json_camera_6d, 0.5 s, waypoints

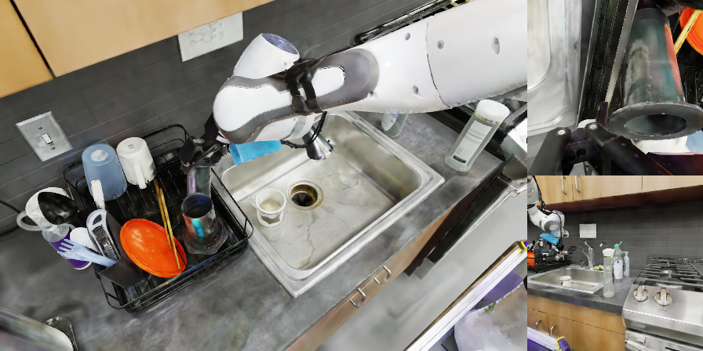R -147 -20 787, -51 61 61, -62 23 -75, 82. Camera 875, 0 -63 -78
{"arm": {"position": [-0.147, -0.020, 0.787], "rotation": [0.592, 0.762, -0.263, -0.625, 0.228, -0.747], "gripper": 0.082}}

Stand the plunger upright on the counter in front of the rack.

{"arm": {"position": [-0.129, -0.047, 0.697], "rotation": [0.607, 0.792, 0.061, -0.643, 0.535, -0.548], "gripper": 0.042}}
